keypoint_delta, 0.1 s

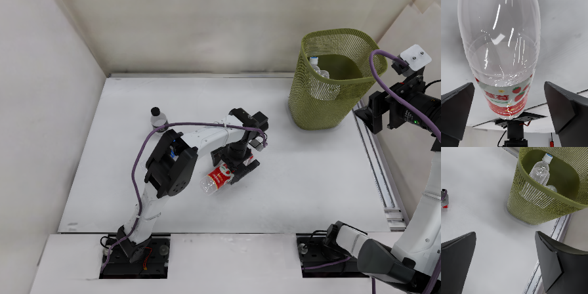R 355 457 382, -37 42 83, 84 -24 49, 72. L 16 805 361, -8 99 -7, 66 0 -75, 86. Camera 852, 0 87 50, 100 0 0

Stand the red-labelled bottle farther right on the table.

R500500500496501498504499502 L497506499504502508507500511
